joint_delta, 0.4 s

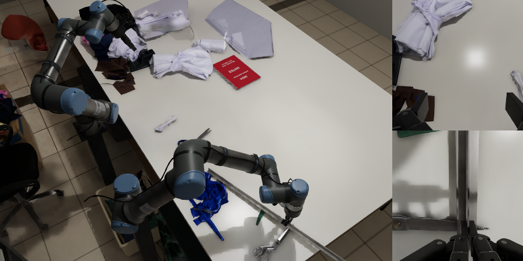R joints -119 -133 -75 -61 87 -138, 585 -795 53, 2 -6 -100, 95 30 0, 4. L joints -45 -54 -111 -86 71 41, 371 363 418, 46 -2 -89, 0 -100 2, 88. Camera -142 -1137 1566, 33 54 -77, 85 -53 0

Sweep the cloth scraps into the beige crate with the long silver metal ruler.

R506527526447501488496
